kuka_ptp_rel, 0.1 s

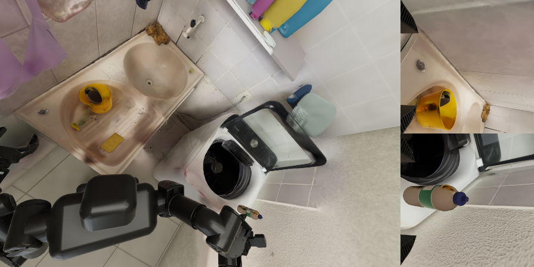R joints -16 -167 139 -125 -151 -33 43, -224 -716 244, 21 -85 -49, -97 -24 0, 94. L joints 24 9 48 -161 30 62 -35, 370 319 100, 92 -29 -25, -29 -96 4, 94. Camera 143 4 1044, 18 -49 -85, -11 -87 48

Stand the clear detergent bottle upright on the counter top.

R: PTP_REL {A1 -3.05, A2 5.10, A3 -3.49, A4 3.17, A5 -3.43, A6 -0.93, A7 -4.24}
